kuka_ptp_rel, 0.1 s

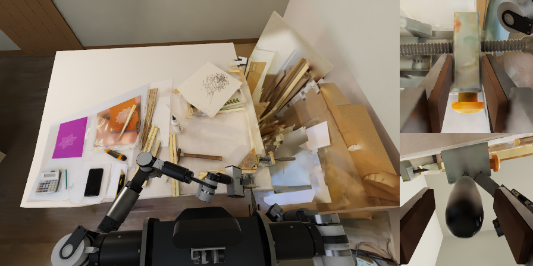R joints -89 89 -38 -114 76 -126 74, 133 -258 37, 100 -1 -4, 1 98 18, 41. L joints 9 116 -3 -91 -65 60 -28, 240 -235 49, -2 -65 -76, -100 4 0, 19. Camera 61 6 1038, 46 -1 -89, -5 -100 -2

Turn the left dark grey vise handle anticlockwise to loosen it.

R: PTP_REL {A1 -0.10, A2 0.03, A3 0.01, A4 0.03, A5 -0.05, A6 0.01, A7 -0.09}
R: GRIP(14.2)
L: GRIP(6.9)
